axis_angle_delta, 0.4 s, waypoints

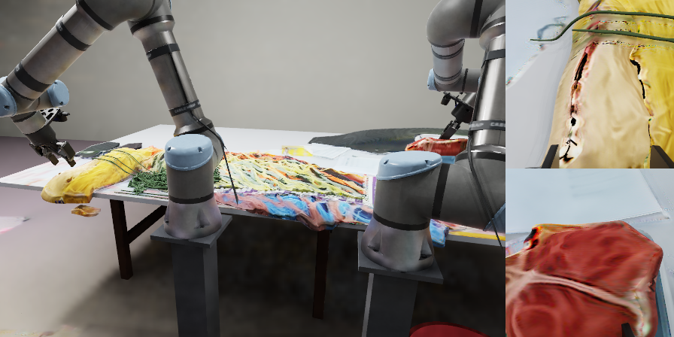R 645 -457 124, 12 46 -88, 96 -28 -2, 32. L 161 806 90, 50 -1 -87, -3 -100 0, 72. Camera -728 -120 425, 92 26 -31, 27 -96 0

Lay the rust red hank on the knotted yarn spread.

right position: 0.1 -0.1 3.6; rotation: -0.37 -0.93 0.00 0.4; gripper: 0.0
left gripper: 7.2
